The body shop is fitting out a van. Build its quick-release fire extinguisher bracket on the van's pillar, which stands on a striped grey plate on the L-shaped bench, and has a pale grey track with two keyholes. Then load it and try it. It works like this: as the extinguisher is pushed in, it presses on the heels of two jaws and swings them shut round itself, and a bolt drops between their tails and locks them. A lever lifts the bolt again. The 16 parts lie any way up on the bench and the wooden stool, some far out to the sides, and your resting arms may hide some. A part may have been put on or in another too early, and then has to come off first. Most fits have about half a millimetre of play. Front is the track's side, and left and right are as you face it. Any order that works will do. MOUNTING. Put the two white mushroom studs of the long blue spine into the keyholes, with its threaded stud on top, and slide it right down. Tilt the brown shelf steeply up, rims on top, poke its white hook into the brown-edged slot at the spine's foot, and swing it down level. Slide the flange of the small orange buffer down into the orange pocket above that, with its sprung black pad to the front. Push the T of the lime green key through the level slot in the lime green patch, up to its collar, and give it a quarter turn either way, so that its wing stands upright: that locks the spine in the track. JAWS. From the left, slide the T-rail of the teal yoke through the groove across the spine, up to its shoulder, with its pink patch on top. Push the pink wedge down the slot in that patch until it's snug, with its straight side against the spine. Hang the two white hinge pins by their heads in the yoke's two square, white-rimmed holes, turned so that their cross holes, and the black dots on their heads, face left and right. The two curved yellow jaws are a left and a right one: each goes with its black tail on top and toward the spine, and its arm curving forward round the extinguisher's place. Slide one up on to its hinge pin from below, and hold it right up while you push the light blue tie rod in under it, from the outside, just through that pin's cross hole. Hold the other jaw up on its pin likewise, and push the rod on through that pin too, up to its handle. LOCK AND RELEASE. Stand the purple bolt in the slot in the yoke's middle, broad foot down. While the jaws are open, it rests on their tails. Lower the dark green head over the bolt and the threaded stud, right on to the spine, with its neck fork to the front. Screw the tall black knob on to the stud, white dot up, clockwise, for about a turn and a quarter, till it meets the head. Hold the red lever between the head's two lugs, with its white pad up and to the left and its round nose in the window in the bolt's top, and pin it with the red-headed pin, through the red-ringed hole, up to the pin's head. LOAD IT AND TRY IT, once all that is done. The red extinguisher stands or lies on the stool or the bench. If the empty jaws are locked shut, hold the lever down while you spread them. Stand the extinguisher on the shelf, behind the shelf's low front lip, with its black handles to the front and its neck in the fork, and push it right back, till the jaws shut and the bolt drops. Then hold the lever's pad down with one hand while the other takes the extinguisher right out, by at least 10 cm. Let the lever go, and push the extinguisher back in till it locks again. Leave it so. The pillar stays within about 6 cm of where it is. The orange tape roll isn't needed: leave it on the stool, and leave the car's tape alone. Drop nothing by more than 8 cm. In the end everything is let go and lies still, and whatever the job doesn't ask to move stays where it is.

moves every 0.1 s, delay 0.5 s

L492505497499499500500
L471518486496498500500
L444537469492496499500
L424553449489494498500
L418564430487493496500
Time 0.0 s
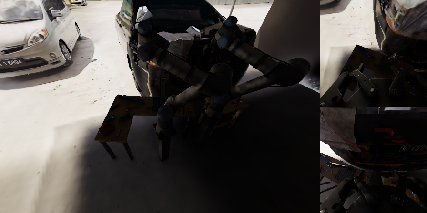C546 R604609532483587546594500533087 L461607477483587546594501533088

L422569415487493495500
L436568409489494493500
L454561413492495493500
L472549427495496493500
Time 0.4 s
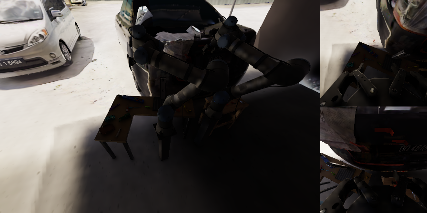C546 R604609532483587546594500533087 L448615470482590540593503536088

L485532452497498495500
L494514479
L499503495
hold
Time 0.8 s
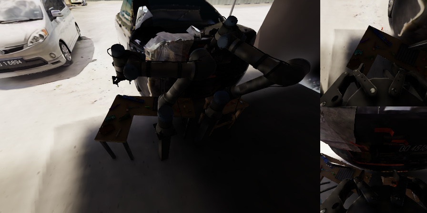C546 R604609532483587546594500533087 L422640440485596525590502543088

hold
hold
hold
R506503499
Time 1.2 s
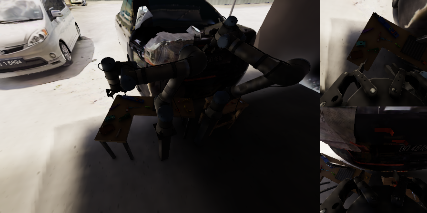C546 R604609532483587546594500533087 L417650424490597521589499546088

R524510494498503498500
R548521487496505496500
R570532476494508495500
R582541464493509495500
R587547450491511496500
R583550439490512497500
R575551431490512498500
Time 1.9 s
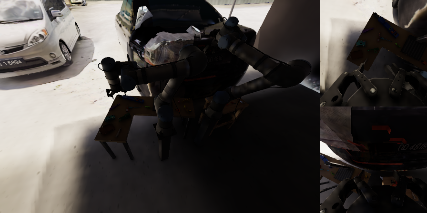C546 R609611530485588545595500531087 L417650424490597521589499546088

R561550428491512500500
R547546430492511501500
R532539438493510502500
R520530451495507502500
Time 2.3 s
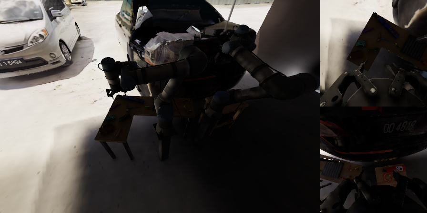C546 R642629514497593536598496518087 L417650424490597521589499546088

R510519469497504502500
R504509486
R501502497
hold
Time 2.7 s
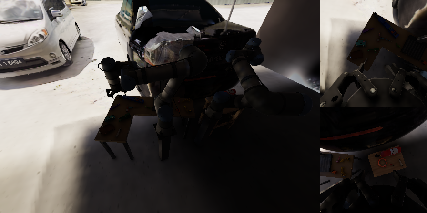C546 R660644491501596527600498506087 L417650424490597521589499546088

hold
hold
L498500501
L495499504501498498500
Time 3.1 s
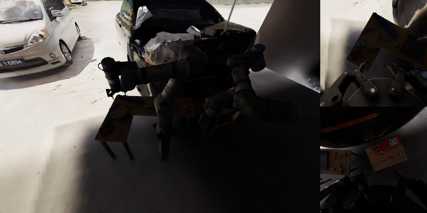C546 R664650481500597524600500501087 L417650424490597521589499546088

L489497509501497495500
L482496514501495491500
L476497520501494488500
L472500525500492486500
L468503532499491484500
L465508539498490482500
L462515546496489481500
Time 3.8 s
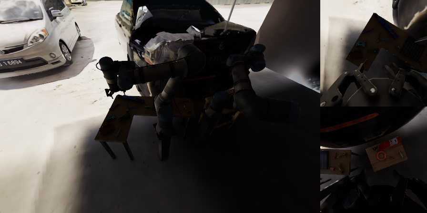C546 R664650481500597523600500501087 L415650426494597522588495548088

L463523553493489480500
L464532560490489480500
L469541566488489480500
L475550570486489481500
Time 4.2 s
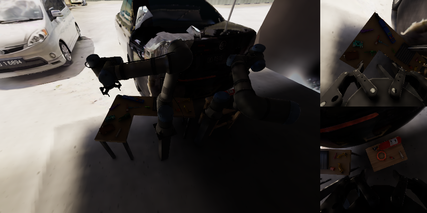C546 R664650481500597523600500501087 L404650435509597522580480557088

L483557574484490481500
L491563575482491483500
L500568574481492485500
L509571570480492487500
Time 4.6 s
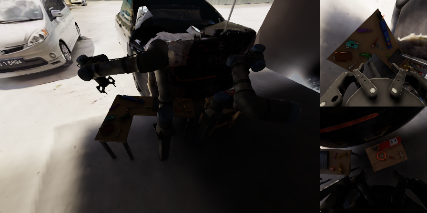C546 R664650481500597523600500501087 L391659455531594516564467569088

L516571565480493489500
L521569558480494491500
L524564550482496493500
L525556540484497494500
